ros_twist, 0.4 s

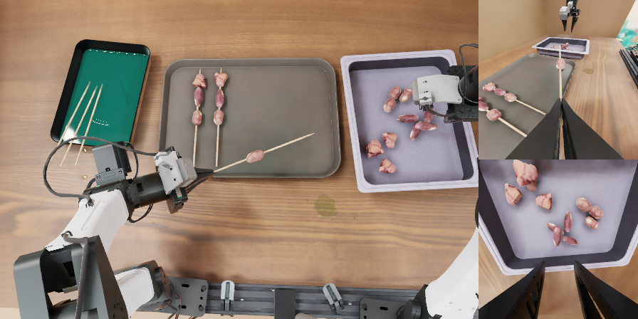R 413 -297 118, 3 2 -100, 99 10 4, 42. L 236 171 102, 43 -84 -33, -89 -46 0, 3. Camera 32 53 880, 29 7 -95, 11 -99 -4

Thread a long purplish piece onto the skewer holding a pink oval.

right_twist: {linear: {x: -0.002, y: -0.002, z: -0.006}, angular: {x: 0.01, y: 0.00, z: -0.02}}
right_gripper: {position: 0.043}
left_twist: {linear: {x: 0.000, y: 0.000, z: 0.000}, angular: {x: 0.00, y: 0.00, z: 0.00}}
left_gripper: {position: 0.000}
